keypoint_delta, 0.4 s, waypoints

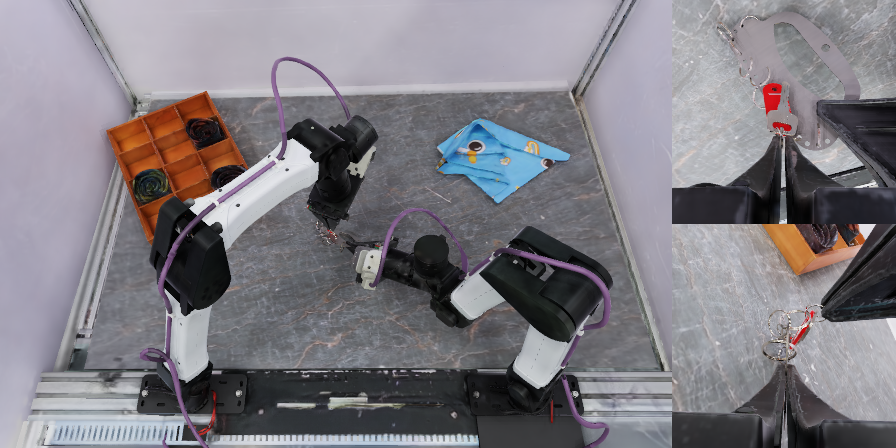R -3 863 431, -90 13 42, 27 -60 76, 2. L -36 818 460, 9 98 18, 90 0 -44, 2. Camera 955, -3 87 49, 100 4 0

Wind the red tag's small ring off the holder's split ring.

R500496503503496507501501500 L500500500496500502504500498
